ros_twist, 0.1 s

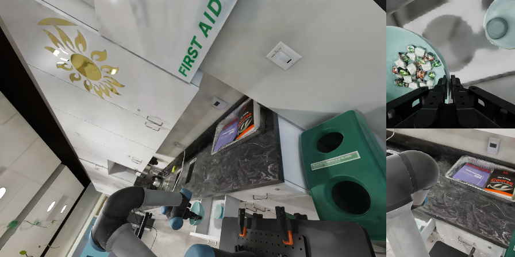R 206 614 205, 7 20 -98, -34 -92 -21, 5. Camera 59 -550 767, 57 79 -22, 24 -42 -88

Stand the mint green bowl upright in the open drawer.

twist: {linear: {x: 0.001, y: 0.000, z: -0.060}, angular: {x: 0.00, y: 0.00, z: 0.00}}
gripper: {position: 0.000}
